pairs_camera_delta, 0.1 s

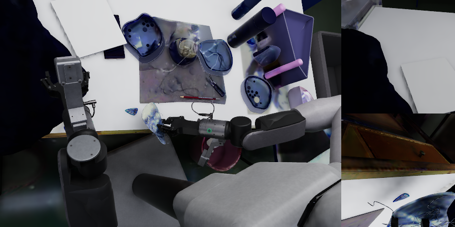R -30 35 837, -91 -9 40, -40 45 -80, 26. L -267 -100 638, -41 -70 58, 90 -21 39, 70. Camera 849, 36 -17 -92

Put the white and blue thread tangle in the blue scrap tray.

R: position x=+30 y=+27 z=+13 rotation rx=-2.1 ry=-0.9 rz=+2.0 grip=-4
